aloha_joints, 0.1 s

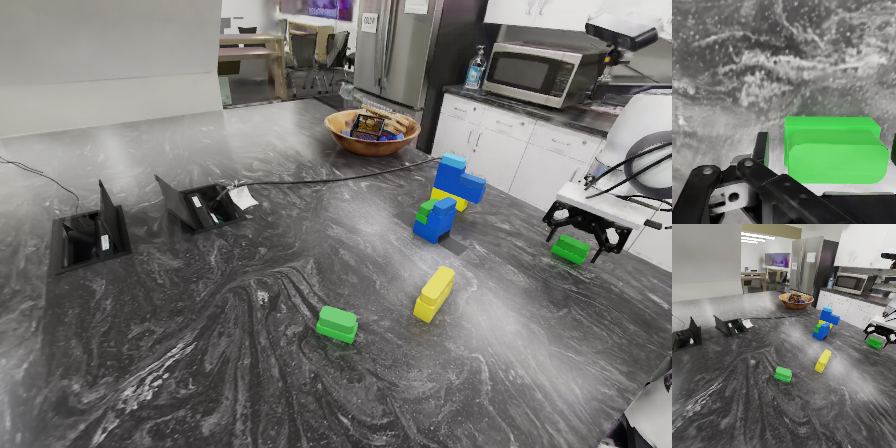R joints -29 -38 -12 -169 -11 132 72, 236 -198 14, 1 -1 -100, 97 -26 1, 87. Camera 382 576 464, 43 -69 -57, -83 -55 4
[-0.512, -0.660, -0.218, -2.945, -0.190, 2.307, 1.252, 0.99]

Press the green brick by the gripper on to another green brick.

[-0.513, -0.660, -0.218, -2.945, -0.190, 2.307, 1.252, 0.54]
